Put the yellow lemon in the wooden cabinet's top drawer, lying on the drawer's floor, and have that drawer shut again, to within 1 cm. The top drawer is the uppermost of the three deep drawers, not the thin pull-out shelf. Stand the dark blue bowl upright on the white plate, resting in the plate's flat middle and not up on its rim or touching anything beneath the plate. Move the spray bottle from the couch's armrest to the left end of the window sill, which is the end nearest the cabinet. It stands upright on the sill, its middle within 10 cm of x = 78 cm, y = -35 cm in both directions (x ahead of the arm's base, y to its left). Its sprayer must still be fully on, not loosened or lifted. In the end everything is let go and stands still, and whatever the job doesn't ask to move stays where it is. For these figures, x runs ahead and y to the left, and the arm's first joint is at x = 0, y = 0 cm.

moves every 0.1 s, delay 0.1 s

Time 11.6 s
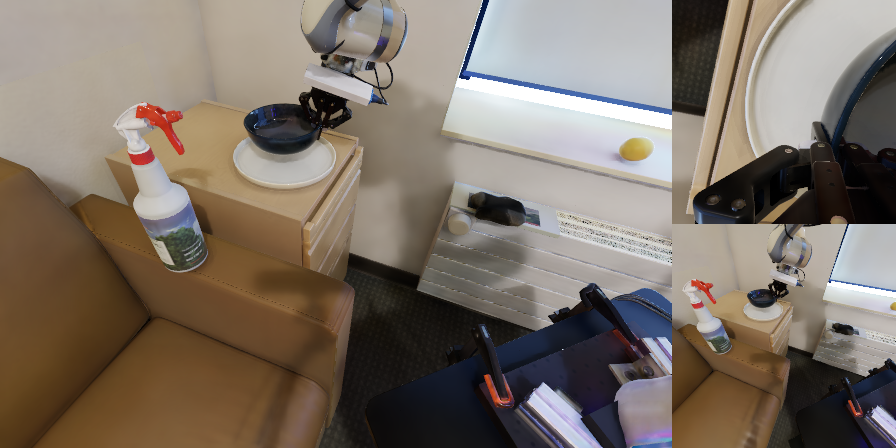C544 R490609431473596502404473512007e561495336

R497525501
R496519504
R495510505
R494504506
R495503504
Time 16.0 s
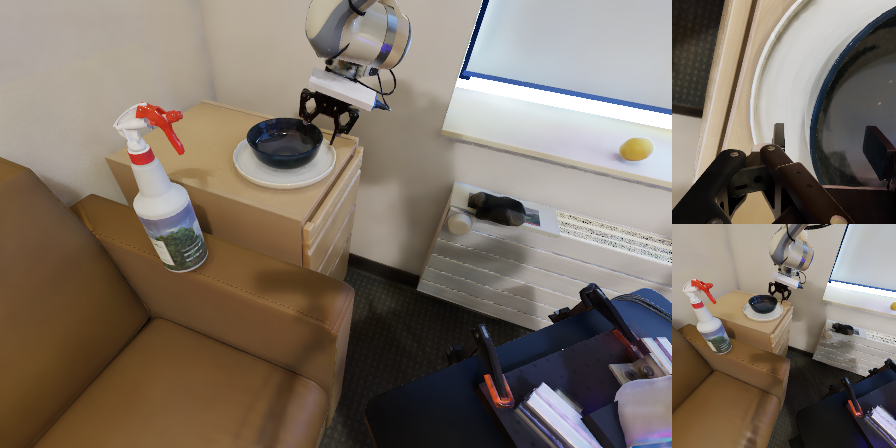C544 R492608430469595502406469512066e565493337

R551501431491500530518
R556516426492501532509
R549526435497503532500
R539532446501506532500
R523537463506509532500
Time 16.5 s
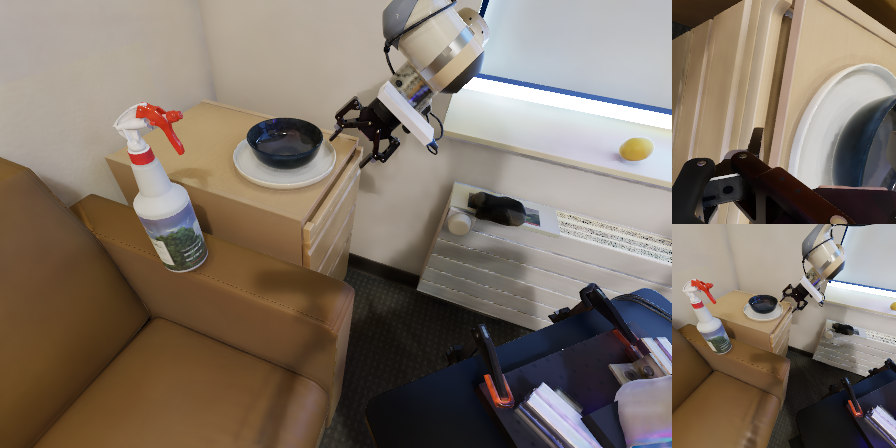C544 R507608407432573492427434518089e593482339

R509543478509512532500
R496549495512515531500
R488553508513518531500
R483557517514520531500
R481560524514522531500
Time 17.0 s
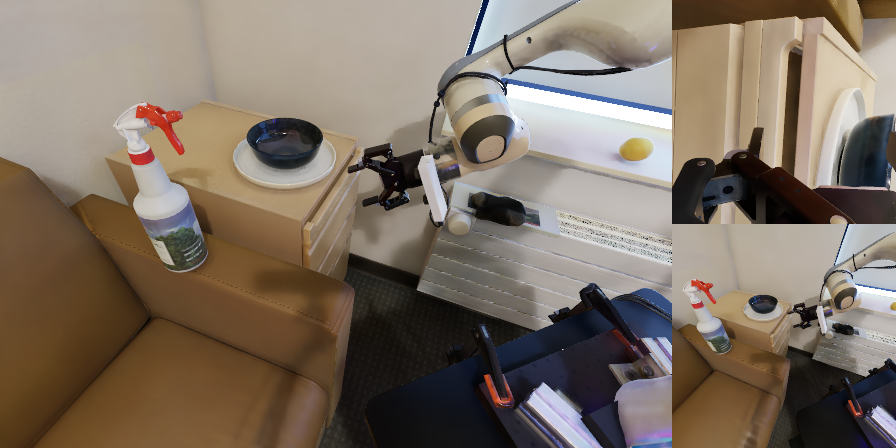C544 R510620395409540507461409514089e624504345

R482559526513522528500
R484556525511521526500e499611487
R488548522508518519500e485579492
R492543518506514512500
R494533513503508505500
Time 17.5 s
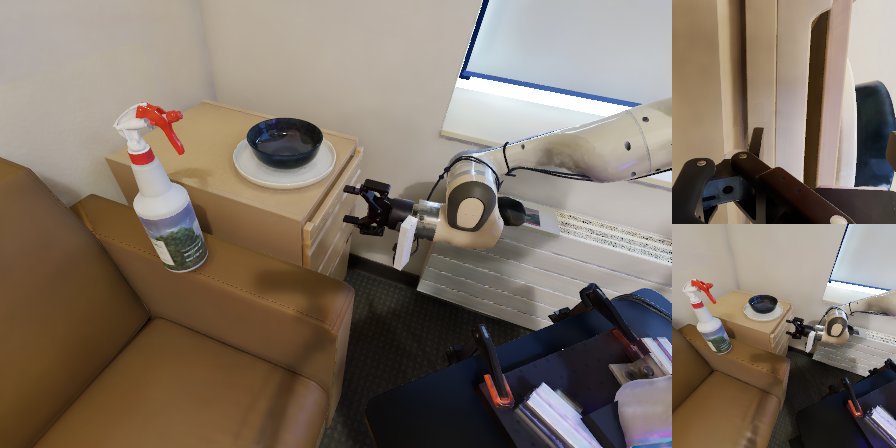C544 R505633399405503532497400502089e635542341

R496525509501504501500e481515503
R498521506e484506505
R499520502
R500520500498499497500
R501520498498499497500
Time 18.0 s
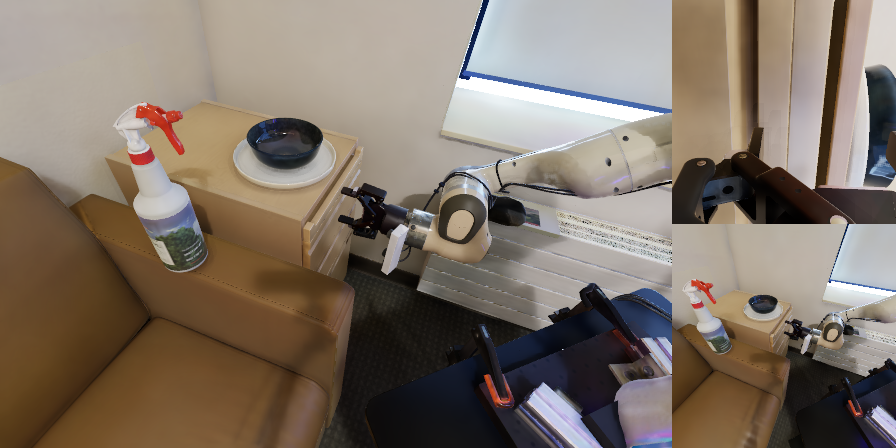C544 R504636402407498538502400499089e632548341

R501517498498499498500
R500511498
R500506499
hold
hold
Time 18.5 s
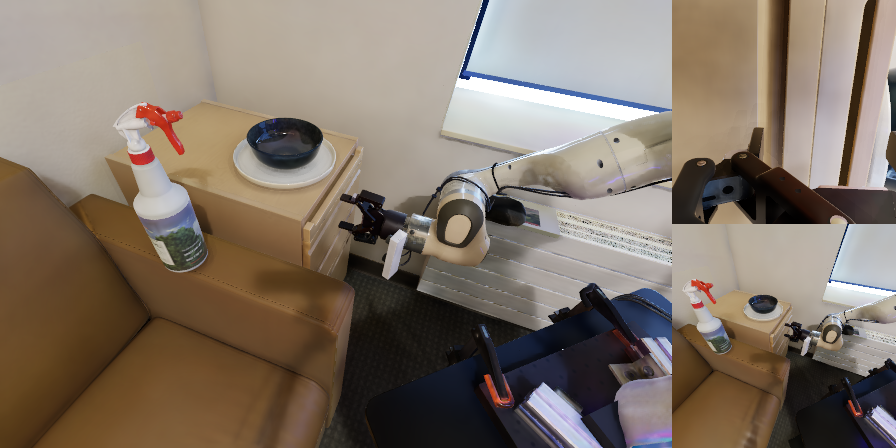C544 R504640402407500537500400500089e630549342

hold
hold
hold
R497498500
R493497501
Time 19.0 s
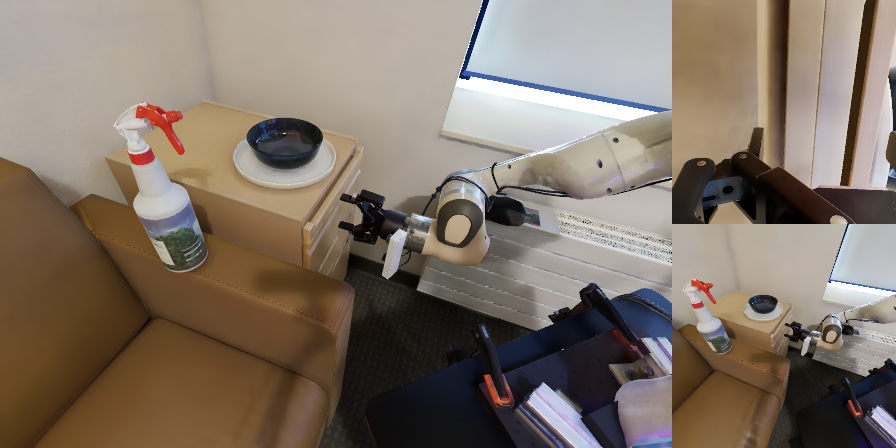C544 R504641402407500537500400501089e629549342

R491497503e485489509
R489497504e480486512
R488499504
R488500504502499498500
R490499504502499498500e476482512
R492500504e476481512
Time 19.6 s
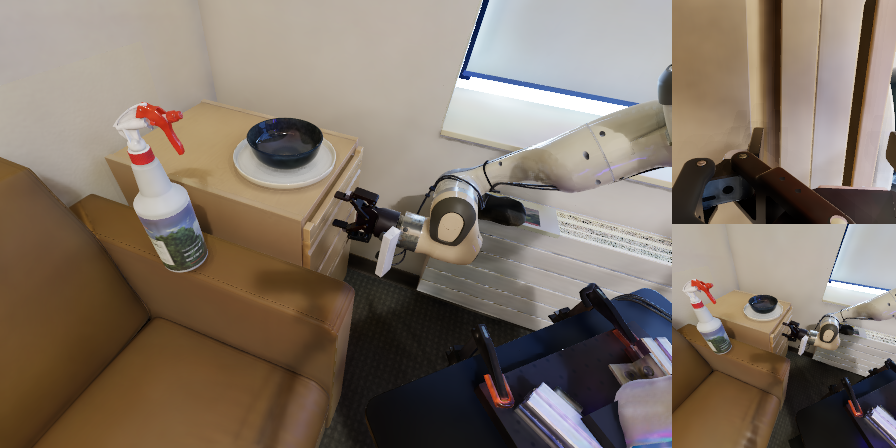C544 R500640403407499537502400502089e624546345

R493502502
R492501502502499497500
R493500502e479484508
R495501501e479484508
R495502500
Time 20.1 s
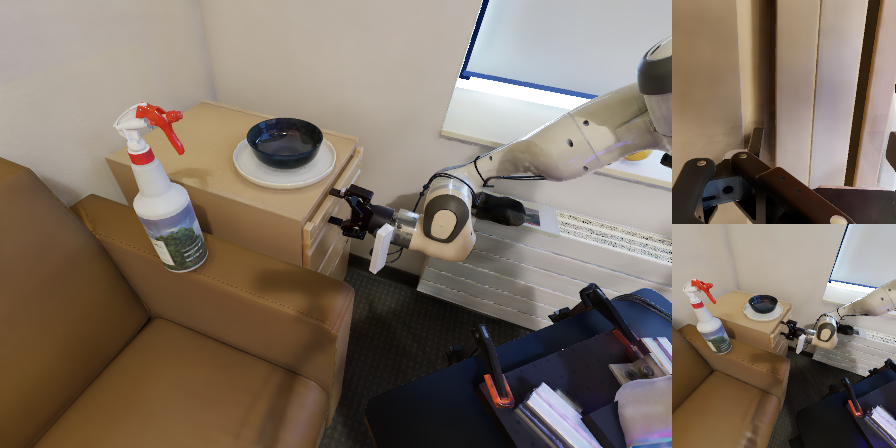C544 R497639405407498538502400501089e617542348

R494501499501499497500
R495500499
R496499499e485486505
R499501498e487487504
R499502497
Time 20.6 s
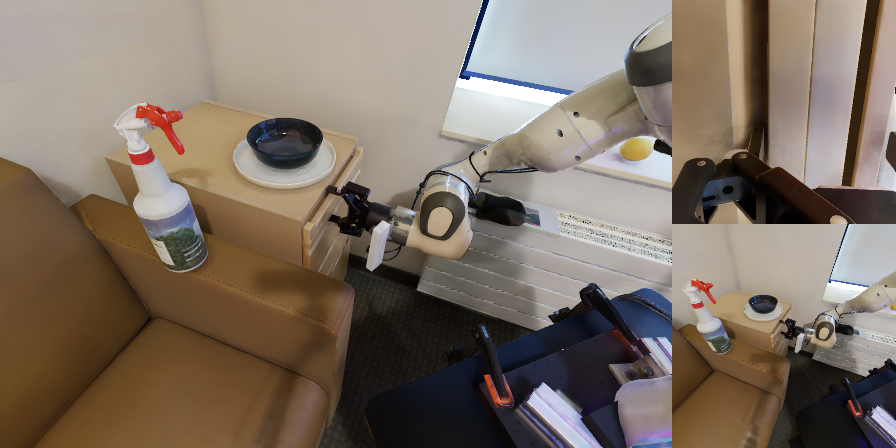C544 R495638406407499538502400500089e612539349

R499502495
R499501495
R499501495
R499501495
R499501495
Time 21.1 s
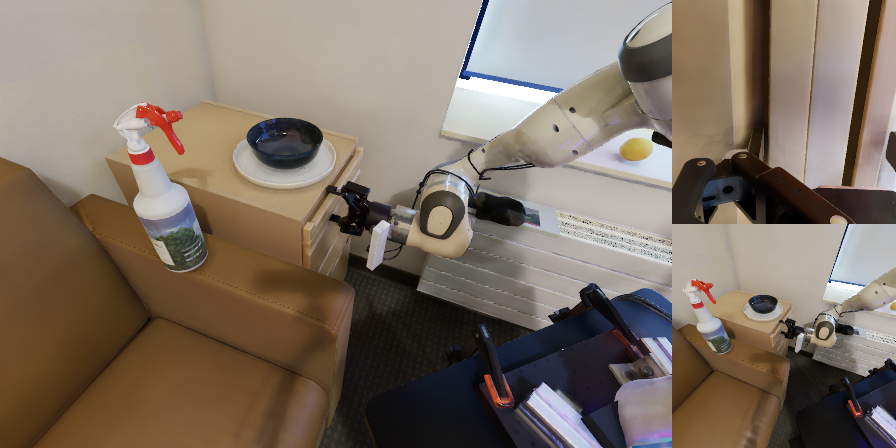C544 R495638407407499538500400500089e610537350

R499501495
R499501495
R500497497
R500493498
R500489500
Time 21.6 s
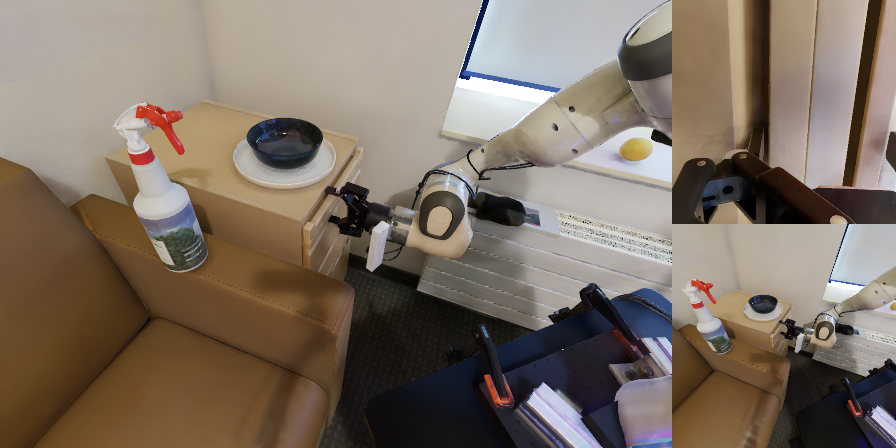C544 R494638405407500537500400500089e610536350

R500486500e496482503
R500481500e497478503
R500475500
R501465500
R502454499502499502500
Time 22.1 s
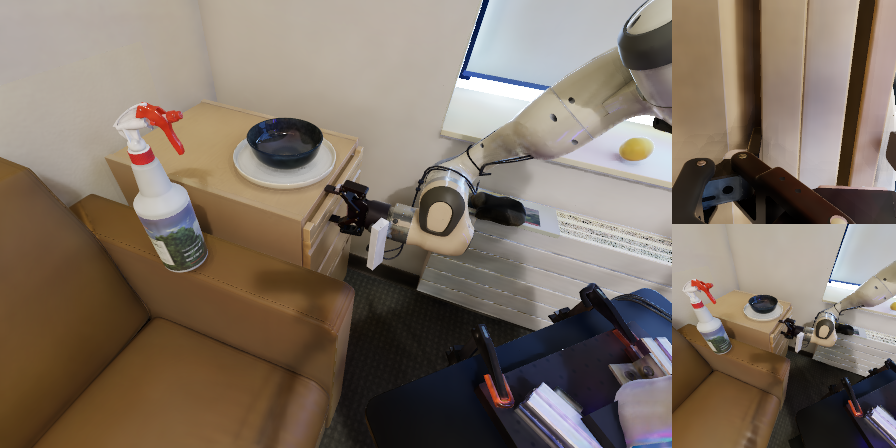C544 R494637405407503538498400502089e608532351

R505452498502499503500
R507450497503499505500
R511450496504499506500
R514449495504499507500
R519449493504499508500
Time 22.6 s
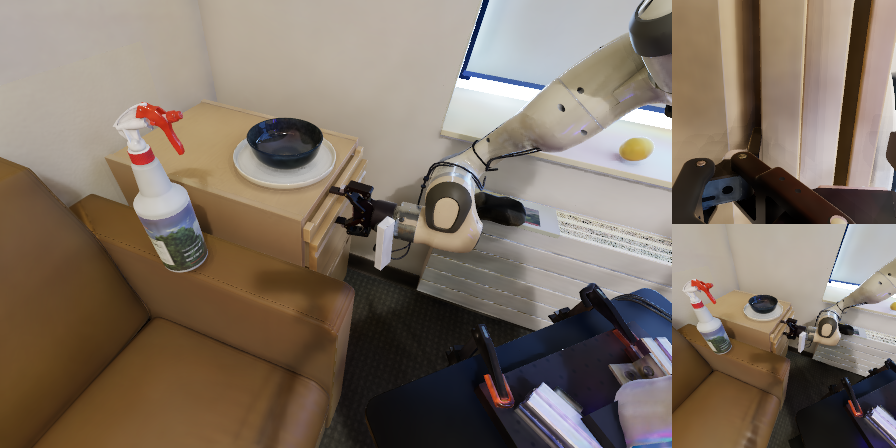C544 R498638404408508538493400504089e610528351

R524449491505499508500
R531449488505498509500
R538448485506498509500
R542448484506498509500e538464490
R544448483506499509500e538464489
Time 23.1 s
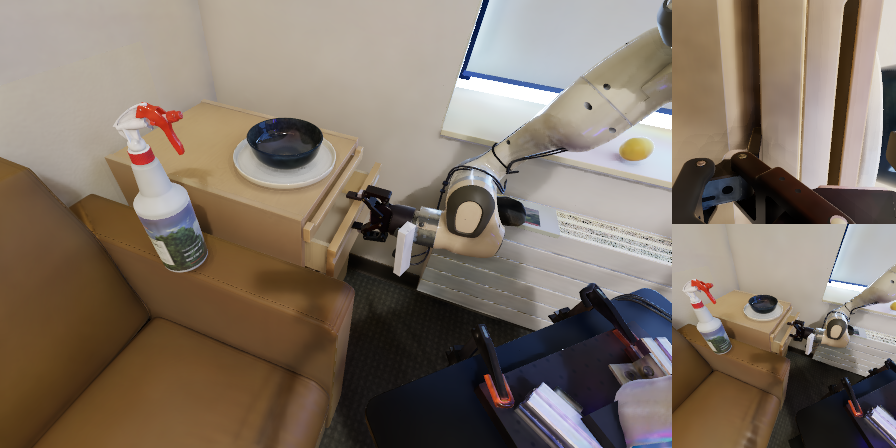C544 R510638399408509538492400506089e617524350

R544448483506499509500
R543448484506499509500
R542448484506499509500
R541448484506499509500
R533459488506498509500
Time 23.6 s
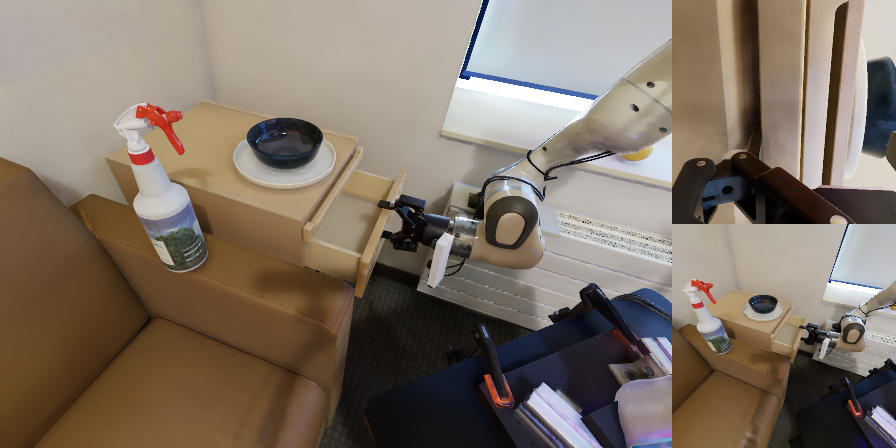C544 R528638392408510538492401506089e626519348

R524469491506498510500
R512480496506498510500
R505491499505499509500
R499498502505499508500
R496505503504499507500
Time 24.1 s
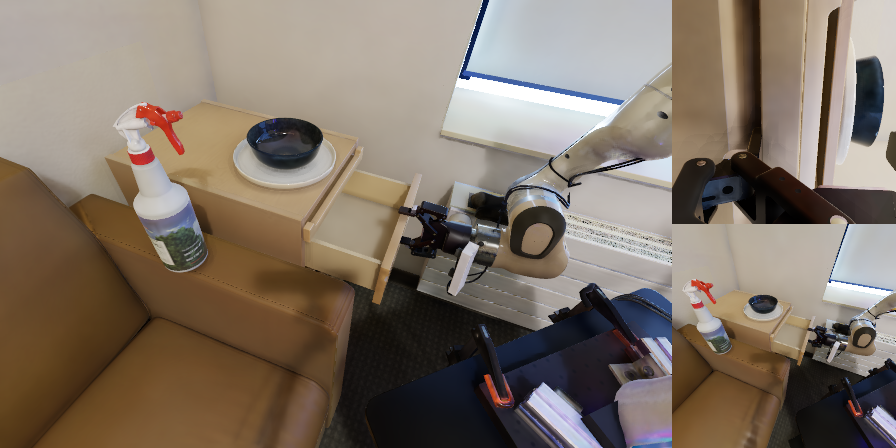C544 R537638388407507537494400504089e631518346

R496505503503500506500
R495506503503500505500
R495505502502500504500
R495504501502499504500
R494503501502499503500
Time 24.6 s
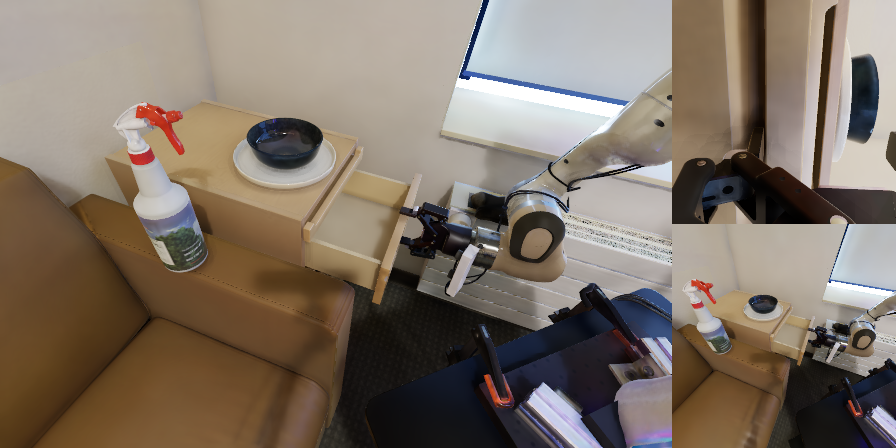C544 R538638389407503537497400502089e631521346

R494503501502499503500
R494503501501500503500
R495502501
R495501501
R497500501
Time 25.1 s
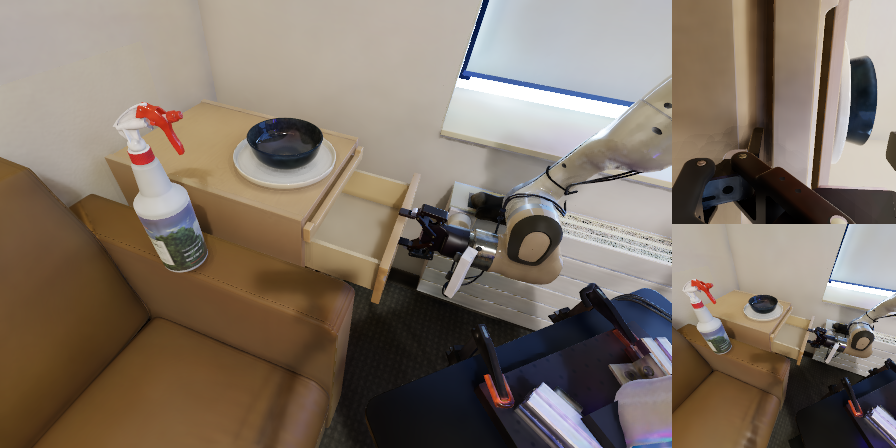C544 R537639389407501537500400501089e632524345

hold
hold
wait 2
R511502495
R521504491
R533497485498499499500
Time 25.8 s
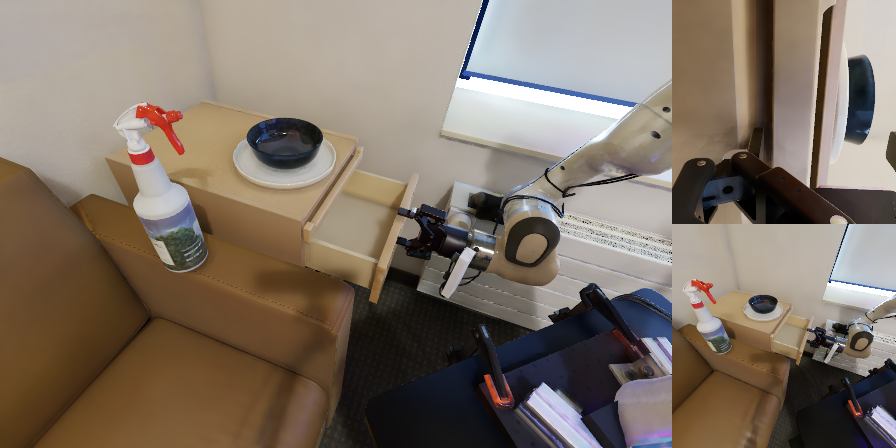C544 R536639389407499537501400500089e633525345

R544490481496499500500
R535462480489497501500
R521433480484496503500
R497414479477493502500
R478405476473490501500
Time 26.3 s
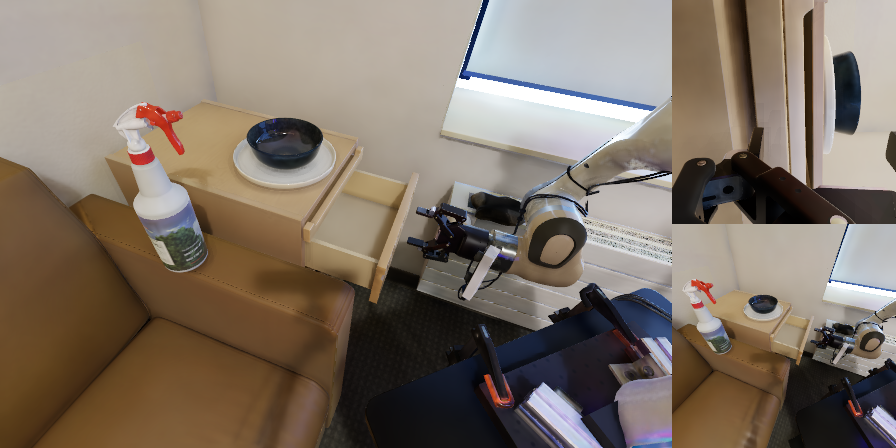C544 R545632385407499535505401510089e637518342

R455419472468487499500
R440437469465487497500
R429458468463488495500
R423472469463489495500
R422479472464489495500
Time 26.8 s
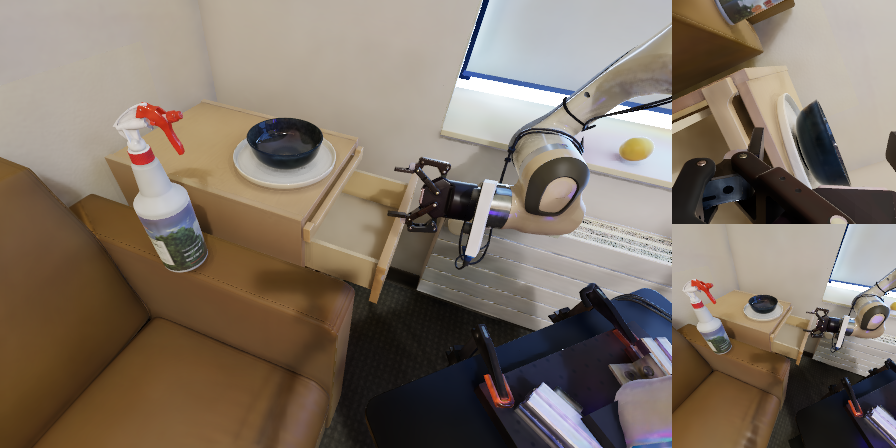C544 R523606379402504519506412548089e627493341

R424482476464490495500
R425484481464491496500
R425484486464492496500
R424484488465492496500e449496502
R422485489465492496500e449502503
